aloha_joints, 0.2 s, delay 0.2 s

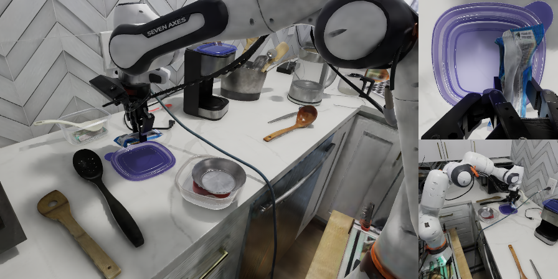R joints 5 27 2 -88 2 115 108, 683 88 67, -1 4 -100, 98 -21 -2, 34. Camera 152 509 476, 47 -70 -53, -80 -59 6
[0.091, 0.463, 0.027, -1.529, 0.030, 2.008, 1.881, 0.39]

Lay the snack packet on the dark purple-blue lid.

[0.115, 0.527, 0.016, -1.486, -0.013, 2.031, 1.909, 0.00]
